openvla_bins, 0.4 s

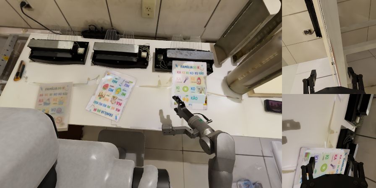R 175 50 665, -31 -46 83, -24 -81 -54, 72. L -630 185 733, -11 -91 41, -14 42 90, 72. Camera 762, 0 -37 -93

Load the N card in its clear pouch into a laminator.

128 128 128 128 128 128 254 172 134 130 139 151 124 255
